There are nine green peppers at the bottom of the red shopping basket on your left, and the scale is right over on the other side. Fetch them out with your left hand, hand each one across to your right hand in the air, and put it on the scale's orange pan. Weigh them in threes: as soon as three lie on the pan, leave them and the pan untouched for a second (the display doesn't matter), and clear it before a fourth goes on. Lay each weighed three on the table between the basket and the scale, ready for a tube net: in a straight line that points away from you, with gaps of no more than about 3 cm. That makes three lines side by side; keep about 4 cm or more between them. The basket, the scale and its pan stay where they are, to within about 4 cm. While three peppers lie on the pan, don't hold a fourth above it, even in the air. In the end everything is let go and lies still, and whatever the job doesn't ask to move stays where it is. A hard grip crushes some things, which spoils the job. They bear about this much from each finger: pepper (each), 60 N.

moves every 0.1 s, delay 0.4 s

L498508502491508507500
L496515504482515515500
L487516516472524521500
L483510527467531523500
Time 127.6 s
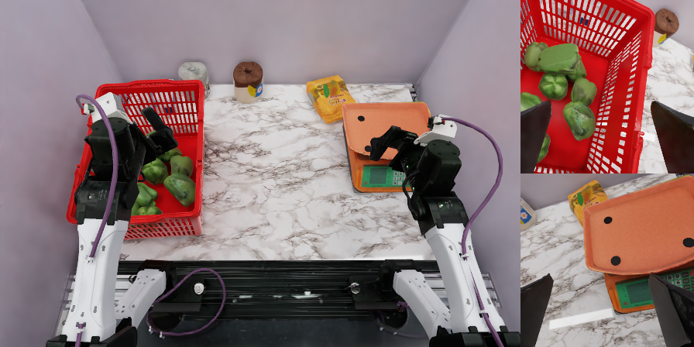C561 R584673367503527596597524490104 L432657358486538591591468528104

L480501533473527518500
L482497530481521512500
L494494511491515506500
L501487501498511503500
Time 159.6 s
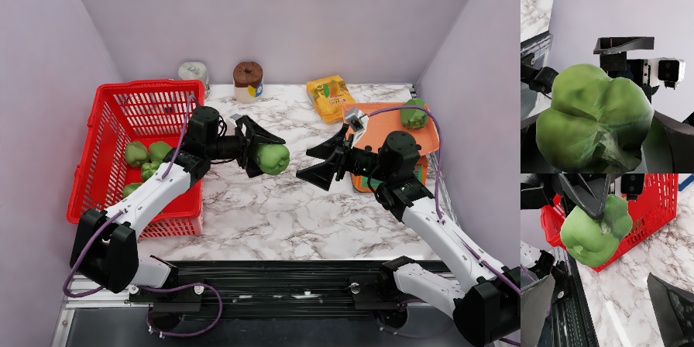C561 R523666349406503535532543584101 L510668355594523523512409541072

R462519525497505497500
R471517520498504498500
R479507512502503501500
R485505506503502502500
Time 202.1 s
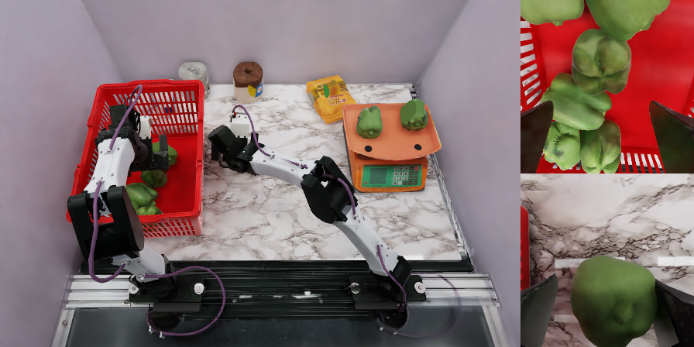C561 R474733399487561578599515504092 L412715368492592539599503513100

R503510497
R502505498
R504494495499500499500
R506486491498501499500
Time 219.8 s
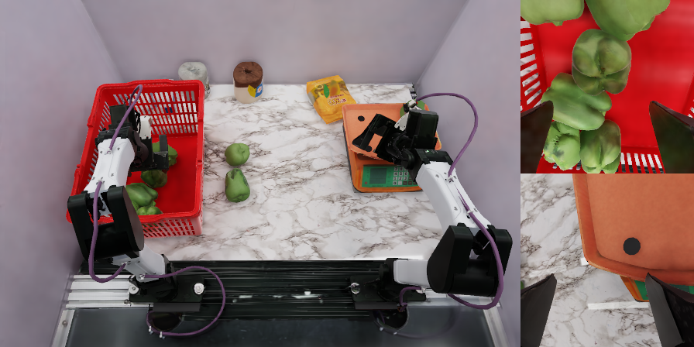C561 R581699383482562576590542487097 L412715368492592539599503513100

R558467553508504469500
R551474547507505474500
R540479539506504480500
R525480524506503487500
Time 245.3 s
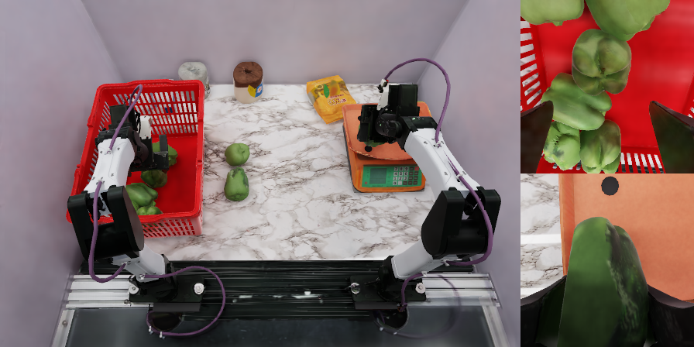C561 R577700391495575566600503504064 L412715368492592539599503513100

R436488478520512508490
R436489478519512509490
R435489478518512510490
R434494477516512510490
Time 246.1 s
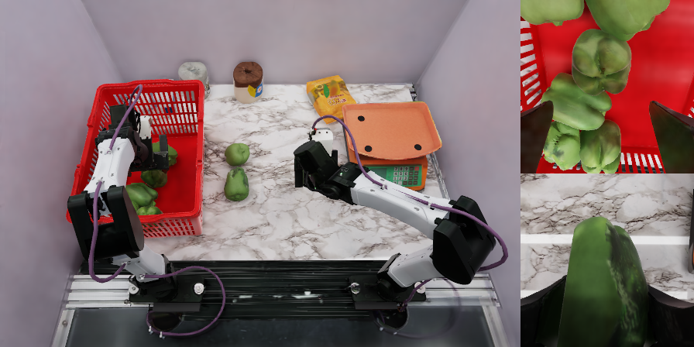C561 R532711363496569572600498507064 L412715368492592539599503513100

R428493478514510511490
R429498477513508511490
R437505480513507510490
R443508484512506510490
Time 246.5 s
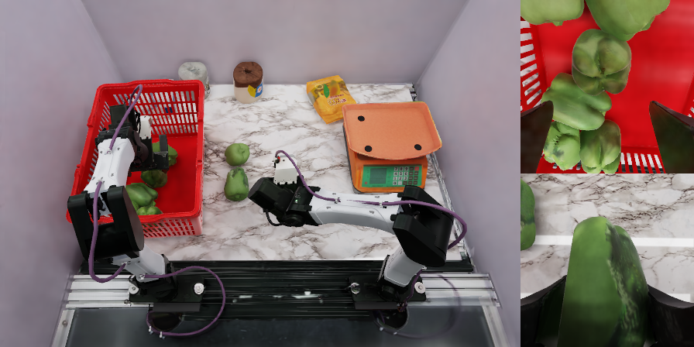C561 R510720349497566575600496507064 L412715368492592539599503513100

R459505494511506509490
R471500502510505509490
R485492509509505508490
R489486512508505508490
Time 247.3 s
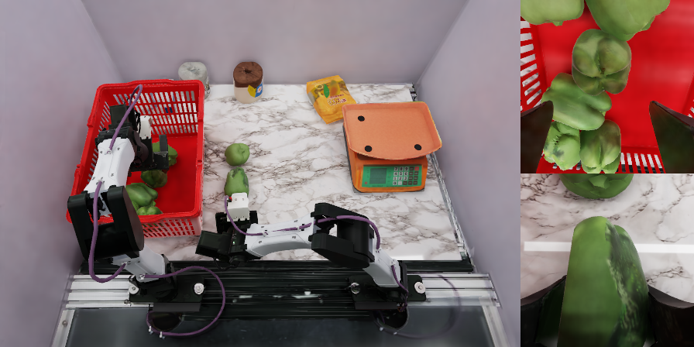C561 R482737334496561579600497508064 L412715368492592539599503513100

R491477511507504508490
R492477511507504507490
R493478510507504507490
R493480508506503506490
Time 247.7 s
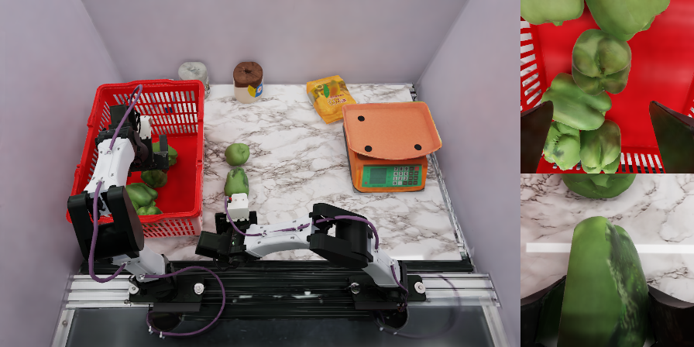C561 R481738334495560580600498507064 L412715368492592539599503513100

R495485506504502505490
R497489503502501503490
R498492501
R499493501
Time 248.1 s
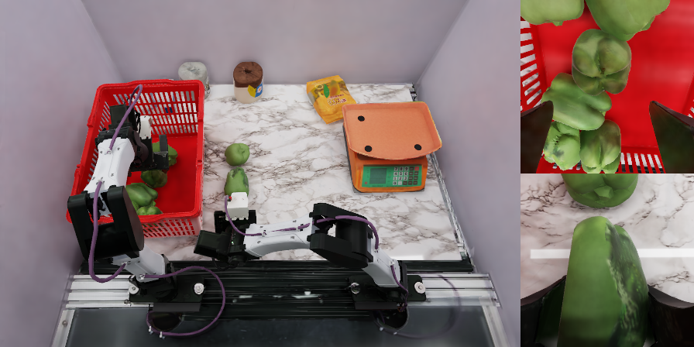C561 R480736336495557582600501505064 L412715368492592539599503513100

R499494500
R500496500
hold
hold
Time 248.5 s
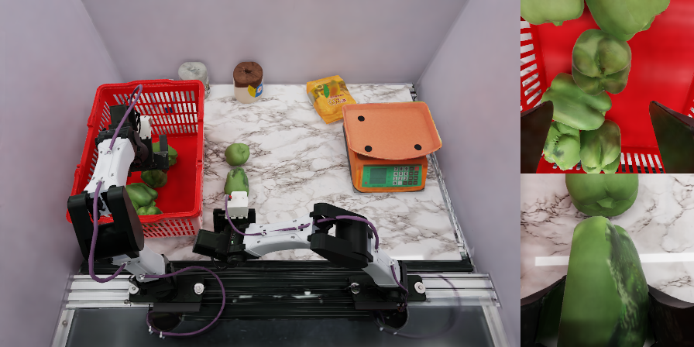C561 R479734337495554584600503504064 L412715368492592539599503513100

R501503500
R501503499
R501503499
R501503499
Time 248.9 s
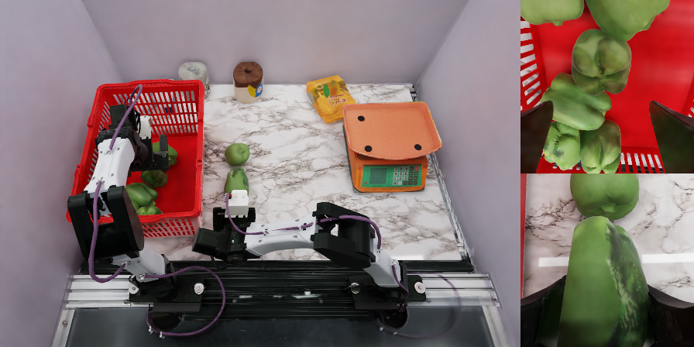C561 R479732337494554584600505504064 L412715368492592539599503513100

R501503499
R501503499
R501503499
R501502499
R501502499
R500508499 L497509507503503501500
R499514499499500501490 L494518514507506503500
R500518498 L493534516506506502500
R502521498499500499490 L493548515504505501500
R504522498 L495548513502503500500
R505521498499500497490 L496543510501502500500
R506521498499500496490 L497530509
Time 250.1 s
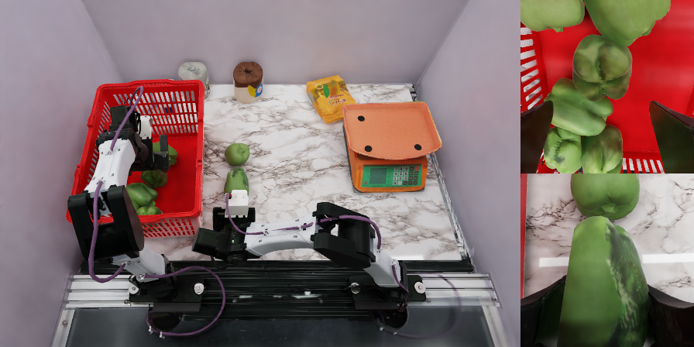C561 R478732337494553584600506504064 L412717369492591541599504512100

R506521498499500496490 L497522509502501500500
R506521498499500496514 L498518505
R506520498499500496512 L499517502500501499500
R506518498499500497521 L500514499
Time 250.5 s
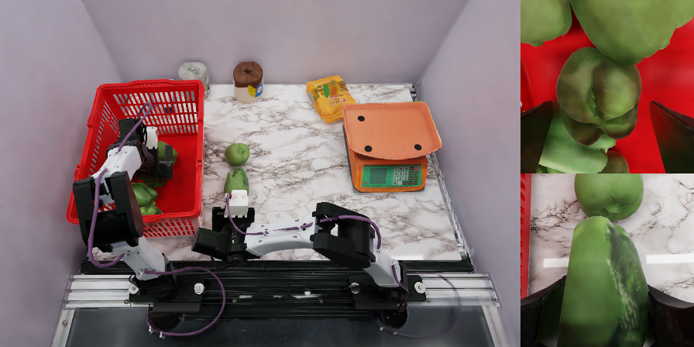C561 R477732337493553584600508504064 L411731371493591540600504509100

R505512498499500497511 L500510499
R503507498499500499508 L500508499
R501503499 L500507498
L500507498
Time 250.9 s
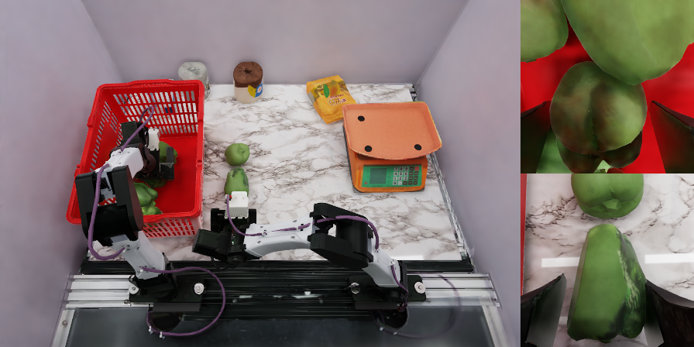C561 R478735337493553584600506504076 L411735373493591541600504509100

L500507497
R506495494499500497500 L500506497
R512489490499501495500 L500504498
R515470480499501494500
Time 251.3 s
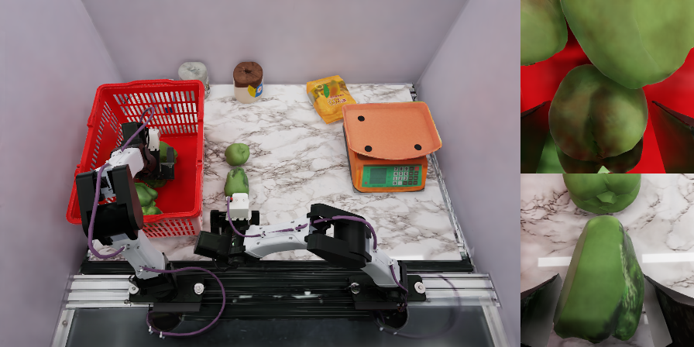C561 R479737337494554584600505504085 L411736373493591542600504509100

R515451471499501495500
R506431466500500500500
R498418466501499506500
R508417477501498517500
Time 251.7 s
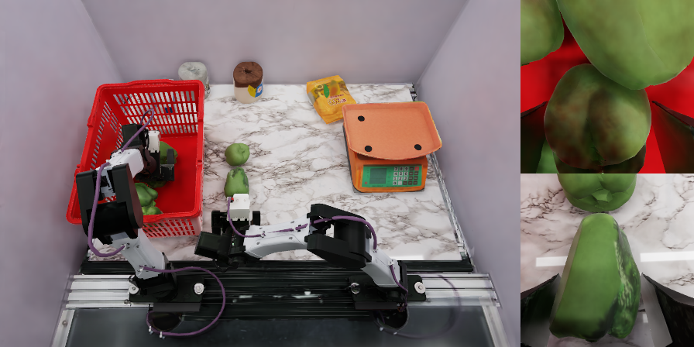C561 R480737336496554584600503502085 L411737372494591541600503508100

R523423486501496525500
R550433498501495529500
R558438505502493534500
R561447509503489535500
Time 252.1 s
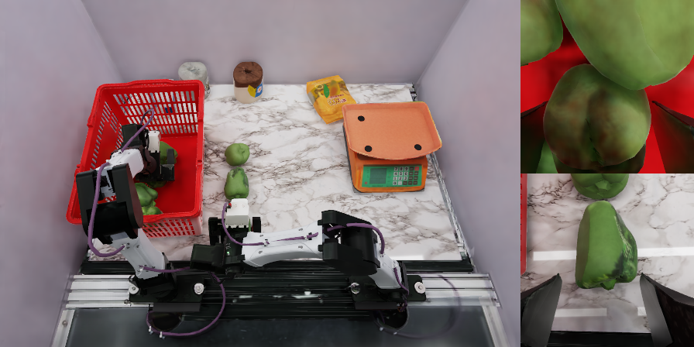C561 R480724326494556583600504504085 L411737372494591541600503508100

R562456511503487534500
R560465509505483530500
R557469506506479527500
R554470504510475521500
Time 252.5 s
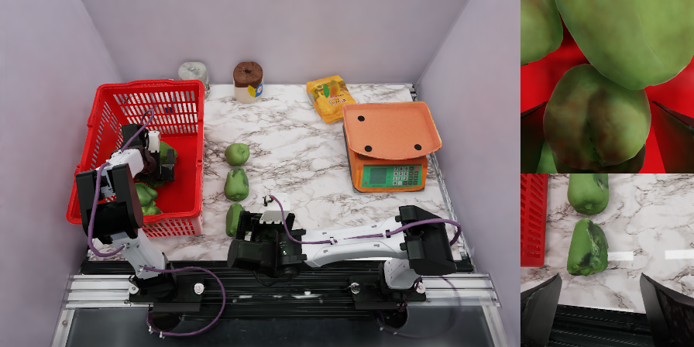C561 R499707324478552583596528508085 L411737372494591541600503508100

R552469503514472515500
R550466512519476499500
R549468519523479484500
R536474526516482464500
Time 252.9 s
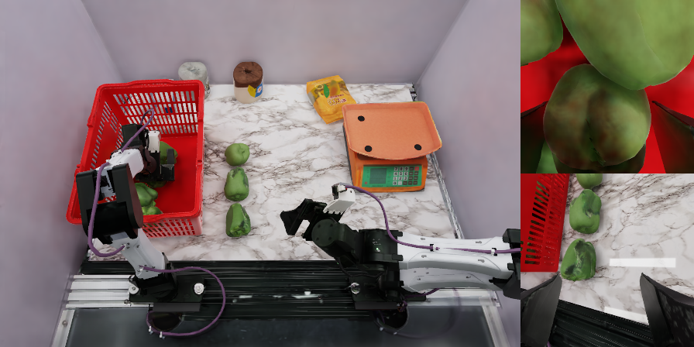C561 R525699329458539582582556516085 L411737372494591541600503508100

R525465528511483455500
R504454524509482463500
R499457523508485473500
R500473512507490485500
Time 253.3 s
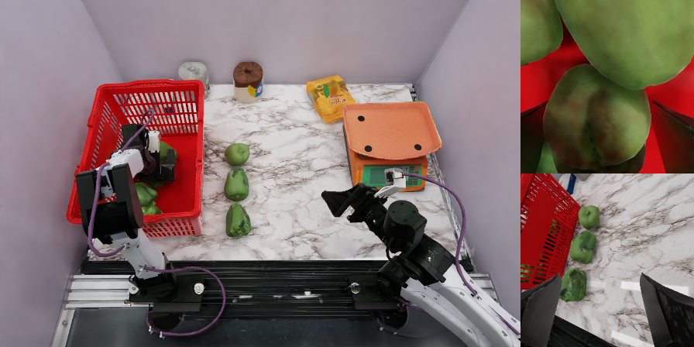C561 R550690341458524587579556523085 L411737372494591541600503508100

R499479503507492492500
R495481498507493496500
R494482497507493499500
R493480498507494500500
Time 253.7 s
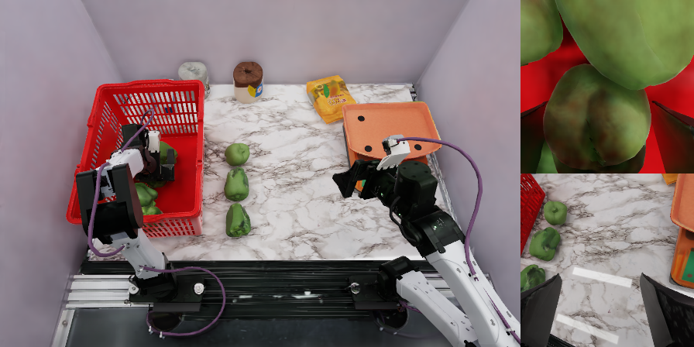C561 R556681351460536584591527531085 L411737372494591541600503508100

R493480498507494501500
R494481498506495501500
R495485499505496501500
R496492500503497501500
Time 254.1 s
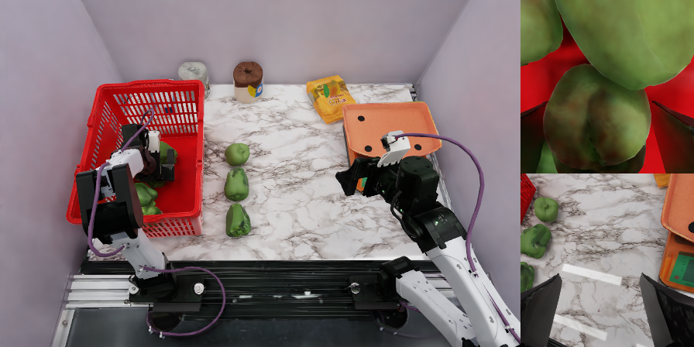C561 R557681352461538584592521533085 L411737372494591541600503508100

R497497500
R499499501
hold
hold
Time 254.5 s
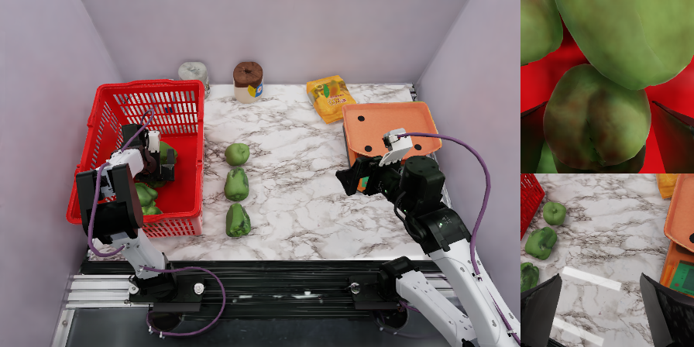C561 R556676351458534584590520538085 L411737372494591541600503508100

hold
hold
R501502501
R501502500
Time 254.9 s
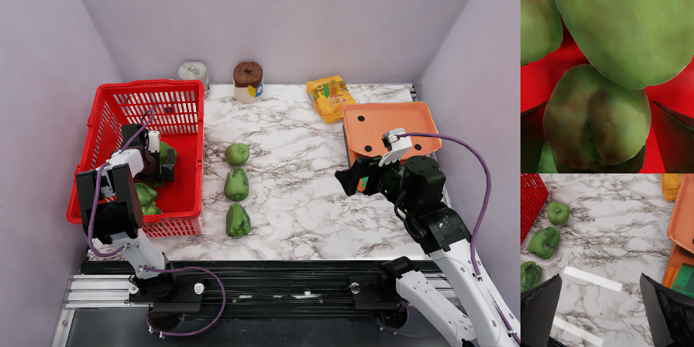C561 R555676351456533583590520540085 L411737372494591541600503508100

R501503500
R501503500
R501502500
R501502500
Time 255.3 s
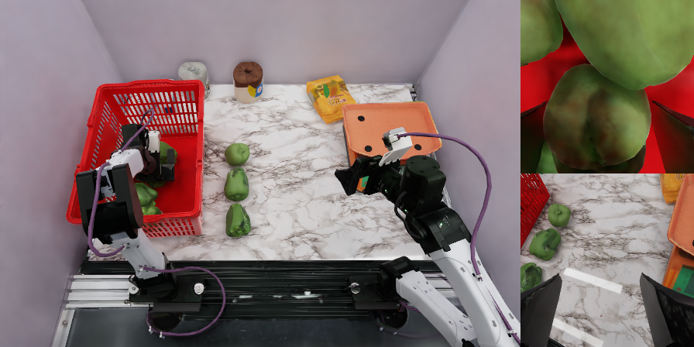C561 R555675351456532584590520540085 L411737372494591541600503508100

R501503500
R500503500
R500502499
R500502500
R498501499499499501500 L500500500500500500460
R495500497499496502500 L500500500500500500460
R492498496500494503500 L500500500500500500460
R490497495501492504500 L500500500500500500460
R489494493501490506519 L502493494497500500460
R487493492502489507519 L504486489495500499460
R485491491502487508514 L509467487496504498490
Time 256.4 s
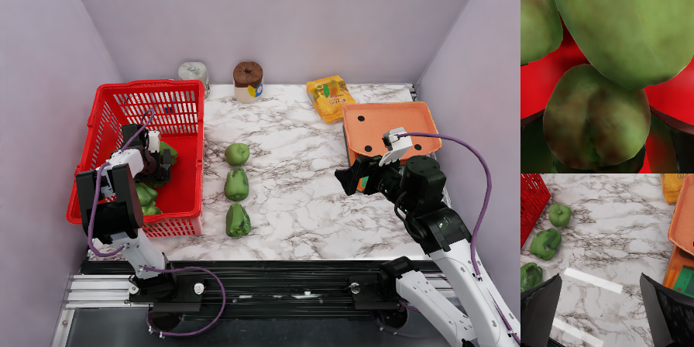C561 R555675351455532583589520541085 L411737372494591541600503508077

R483490490503485509500 L512448485497508498490
R482489489503483510500 L521424486505521498490
R481488488504482511500 L529406492514532497490
R480486486504480511500 L536399494522541497490
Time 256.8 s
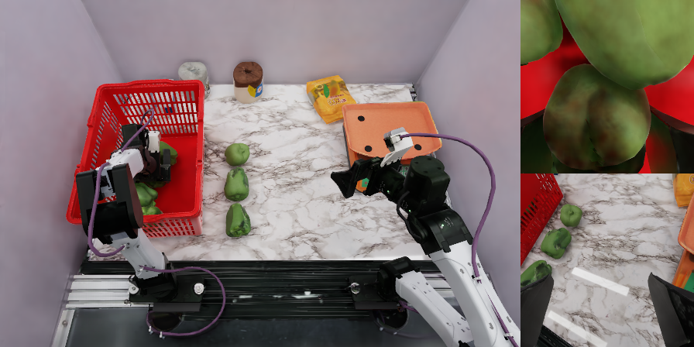C561 R553674350448529580585524547103 L411737372494592540600503507077

R479485485504479511500 L541400493525546497490
R480484486505479511500 L544405491526549497490
R480486486505479510500 L545407489527550498490
R480489487504479509500 L548408490530550499490
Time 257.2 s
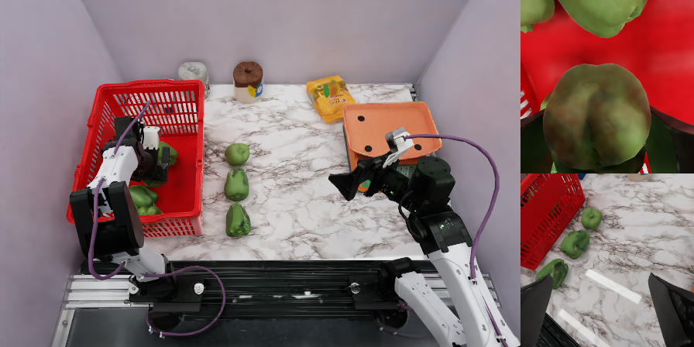C561 R549671348436522574577529558103 L415720366502591541600501492077

R480489488503479509500 L550408489532549499490
R480490489503479508500 L555410488535549500490
R481490490503479507500 L559412488537548501490
R482491491504480506500 L568420489540548501490
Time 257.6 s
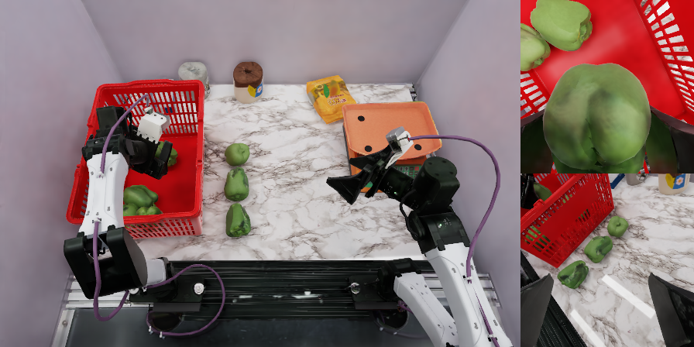C561 R545667345423511563563532571103 L425695364523580555588506453077

R482492491504480506500 L576425489541548501490
R482494492503481505500 L585435490542546500490
R481495493502483504500 L588440493545544499490
R480496495501485503500 L591451492547543497490
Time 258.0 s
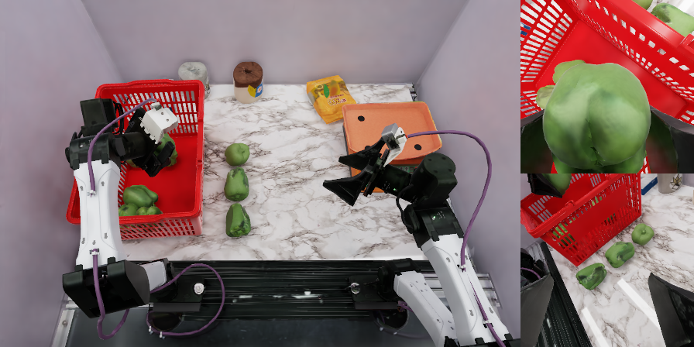C561 R540664343413503549547533582103 L436674361546565561563525426077

R479497495501487502500 L591463489547542496490
R481497497500490502500 L589471488548540494490
R482496499500493501500 L589472487550540492490
R485495500500495501500 L585476484549538490490
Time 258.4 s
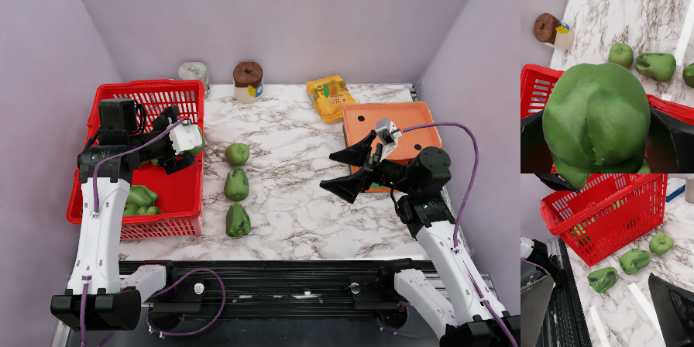C561 R535663343406498535532532589103 L460662358570548553527551419077

R487493500500497501500 L583478482549536488490
R489491501501498501500 L569487483538530489490
R491491501 L556496485527524491490
R494491502 L533487490520515492490
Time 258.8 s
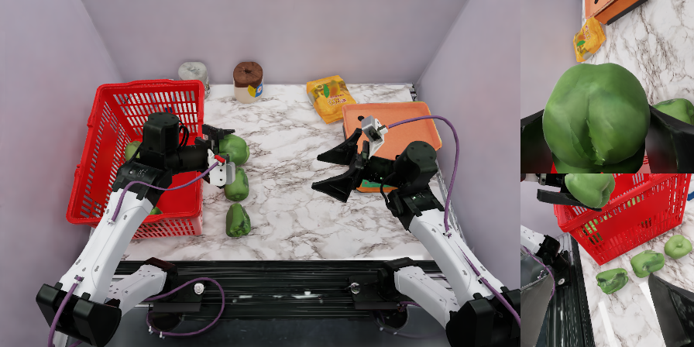C561 R530665343403497525522534591103 L486665354588533533497575433077

R496492503 L519477493516510491490
R497492503 L510471494513507492490
R497492503 L507471494511506492490
R498492502 L506476493509506494490
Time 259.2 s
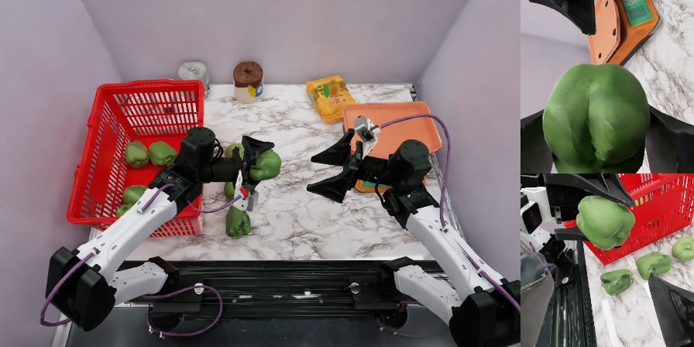C561 R527665342402497521519534592103 L506672350596525514484588455077

R498492502 L506476493509505494490
R498494502 L505479494507504495490
R499497501 L504482495506503496490
L502486497504502497490
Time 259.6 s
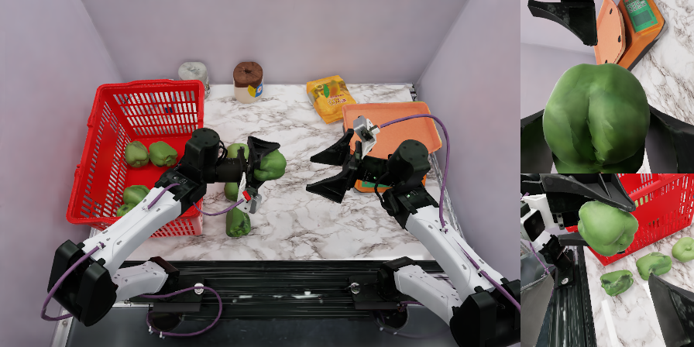C561 R526665342402497522519534592103 L508671350597522512484591461077

L500489498503501498490
L500491500
L500493500
L500495501
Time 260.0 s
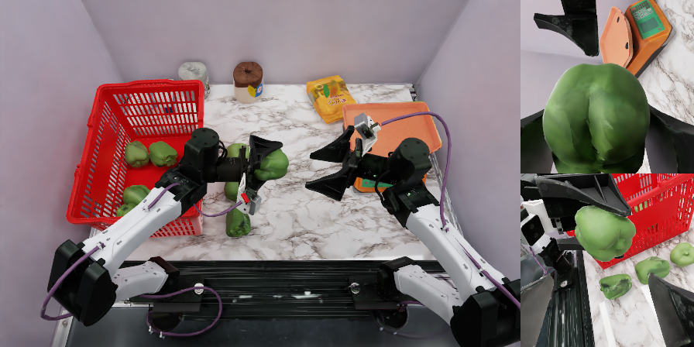C561 R526663343403496522519533593103 L510668348598518509486593465077

L500498501
hold
L499502501
L499502501
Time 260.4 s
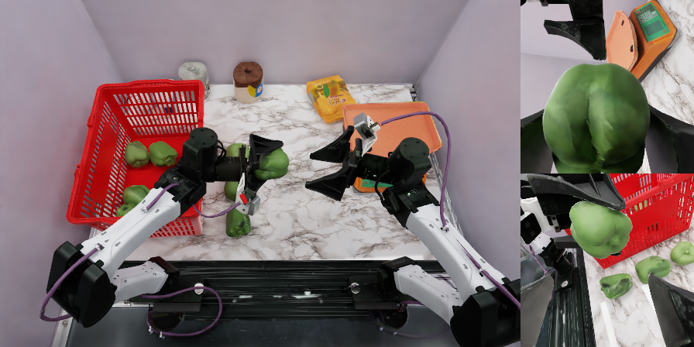C561 R526663343403496522520534592103 L510666348598516508487594468077

hold
L500502501
L500502501
L499502501
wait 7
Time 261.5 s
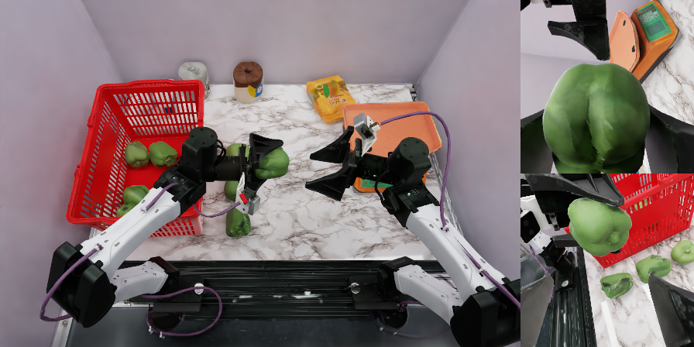C561 R526663343403497522520534592103 L510666348598516508487594468077

R493490505502495505500
R485481509503489511500
R467486514502490511500
R452495514500493508500
R448497505501496504500
R453488503504500504500
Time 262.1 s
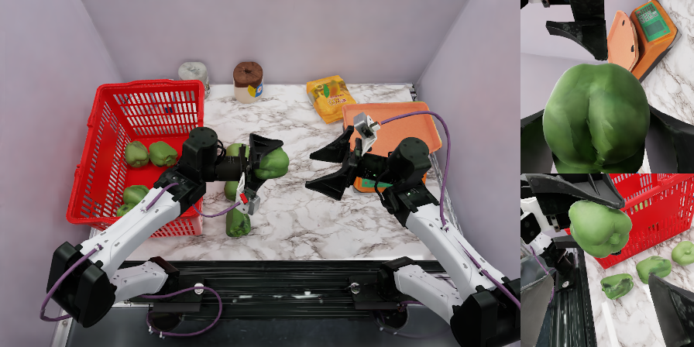C561 R525662343402495521518534592103 L510666348598517508487594468077

R465489505505502504500
R471498506505503503500
R478510503503503501500
R482514499503502500500
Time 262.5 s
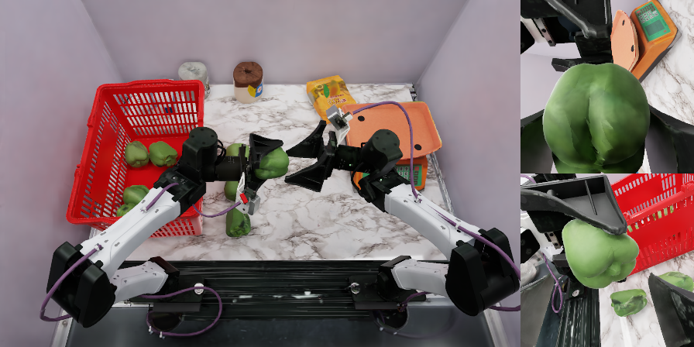C561 R511663346401491510506540591103 L510666348598517509487594468077

R489510500503502500500
R495507501503502501500
R498507503503502500500
R499506502
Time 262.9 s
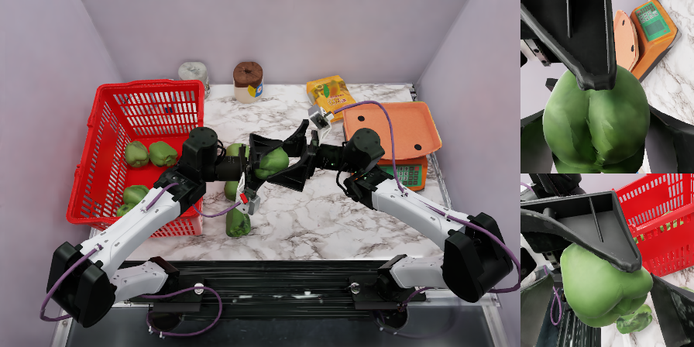C561 R502663345401489509504539592103 L510666348598517509487594468077

R499508501
R499508501
R499507501
R499507500
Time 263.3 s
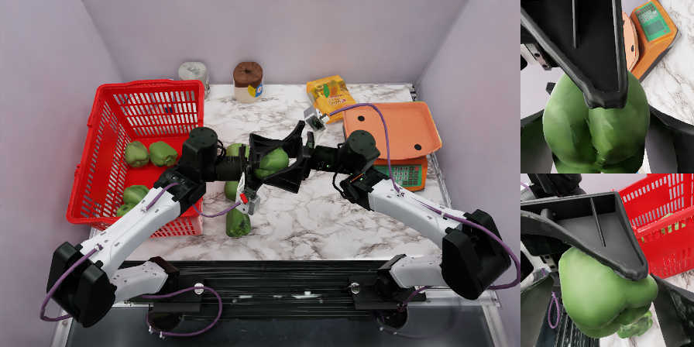C561 R500663345401489509504538592103 L510666348598517509487594468077

R499505499
R500503499
hold
hold
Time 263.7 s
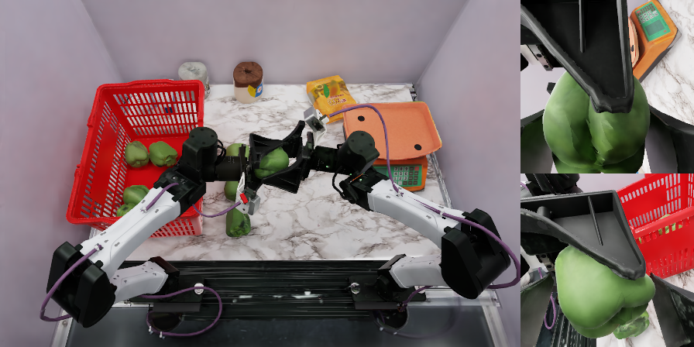C561 R500664345401488510505537593103 L510666348598517509487594468077

hold
hold
R500500500499500500460
R500499500499500500460
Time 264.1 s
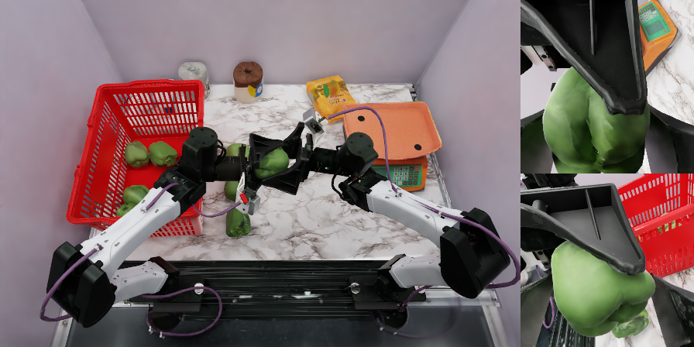C561 R500665345401489510506536593103 L510666348598517509487594468077

R500499500499500500460
R500499500499500500460
R500499500498500500460
R500499500498500501460
hold
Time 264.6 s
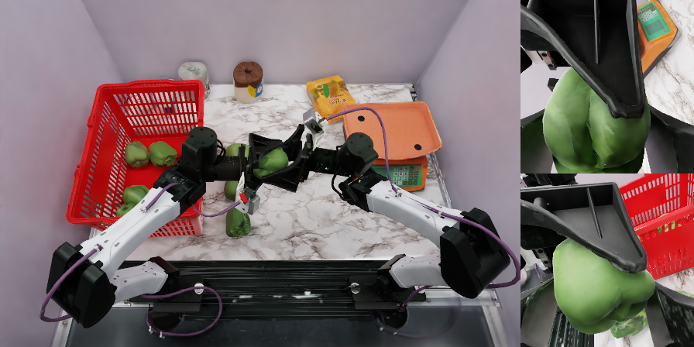C561 R500665345401489510506535593084 L509666348598517509487594467077

hold
hold
hold
L501500500501500500526
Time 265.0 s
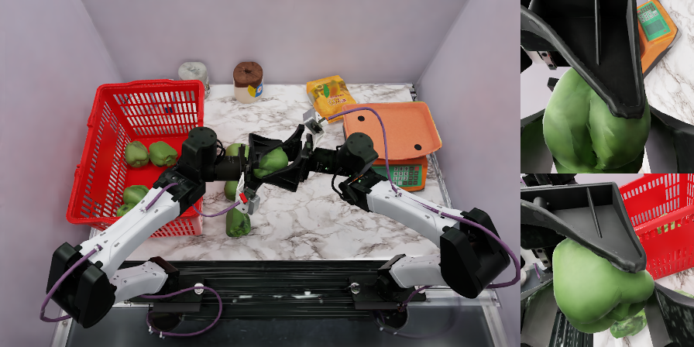C561 R500665345401489510506535594083 L509666348598517509487594467077

L501500500501500500526
L501499500501500500525
R500498500503500500460 L501502500
R501497500505500500460 L501505499497500501500
R501497500505500500460 L500506499497500501500
R501497500505500500490 L500506499497500501500
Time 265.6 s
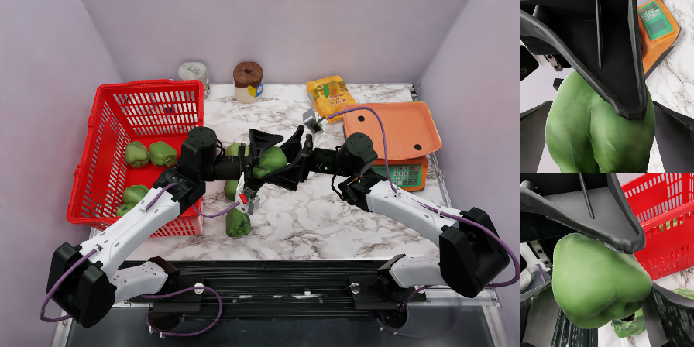C561 R500666345401489510505539592078 L509665348598516509488594470100

R501497500504500500490 L492510495494501503500
R501497500504500500490 L484514490492503504500
R509499499502499500490 L463514489486500508500
R518501497501498499490 L445510488482498510500
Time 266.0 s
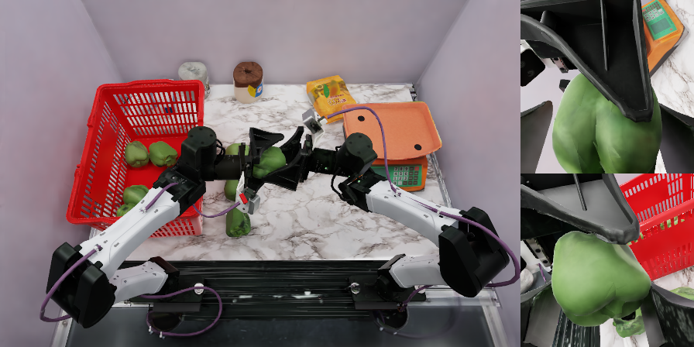C561 R499666345401489511505540591076 L510664348598515509488595471102

R538507504499503497490 L432498494474490515500
R555511511498507495490 L428488496468486518500
R569515523497515493490 L432482504462480521500
R574518531496520490490 L436488510457477522500
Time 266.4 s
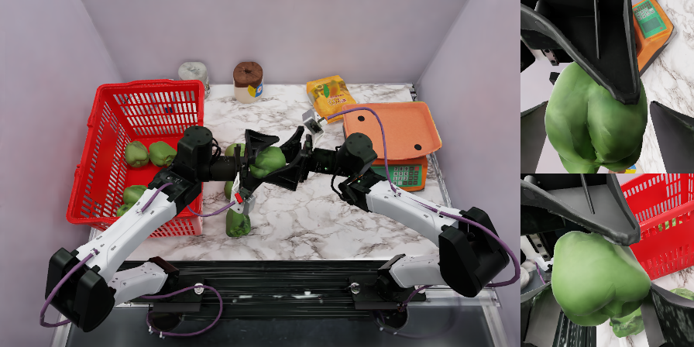C561 R500666345401489510506538592076 L504666348598520510485592465102

R574522538495523488490 L435505519457472519500
R573524541494525487490 L430518524460469516500
R572524543494526487490 L426537521466467512500
R572518545495526487490 L426541523471466508500
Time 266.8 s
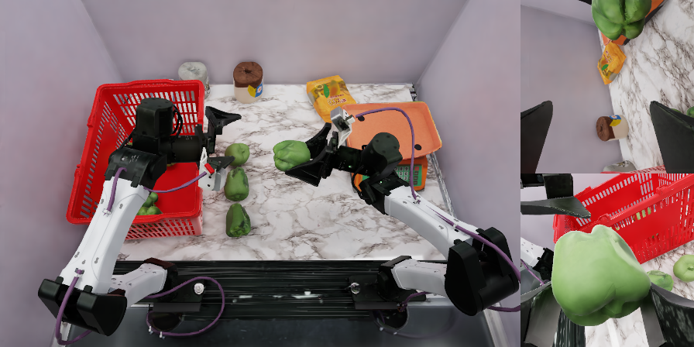C561 R518667352403492524520536591076 L483652355591534525483584448102

R574509547498527487490 L429548521476465505500
R576506551500527487490 L430550523479465503500
R578509551500528487490 L433558523480465501500
R579512551499528487490 L434564525480464500500
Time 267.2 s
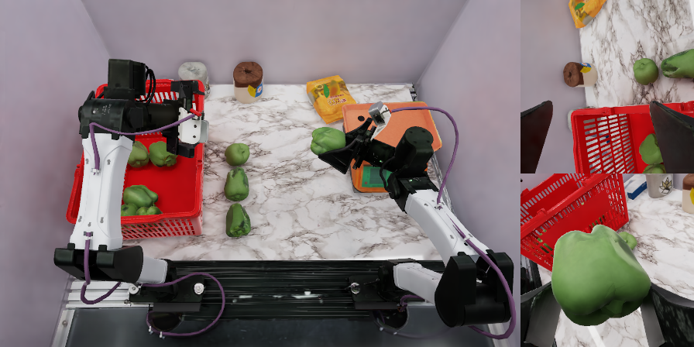C561 R542674366415504552550535579076 L462651367574555539494563423102

R580510550499529486490 L438570526480464499500
R581507551500529486490 L442572526480463499500
R583506551501530486490 L449575525480464498500
R584507551501532486490 L454578524480465498500
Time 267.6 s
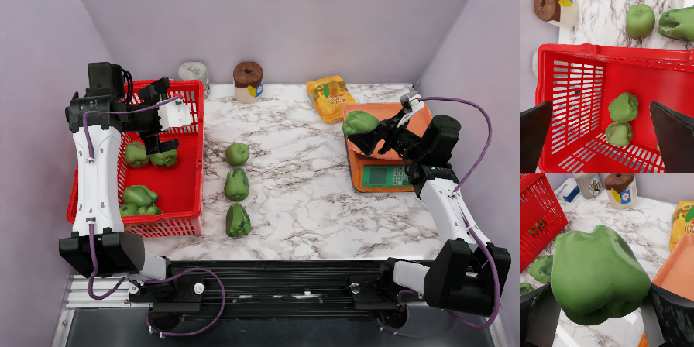C561 R566676382435514575575527560075 L441664373556566550520549415102

R583510550502533486490 L461581522481468497500
R582509551504534485490 L465582519483471497500
R571515548506529486490 L476571511486479497500
R561521545507526488490 L486560504489486497500
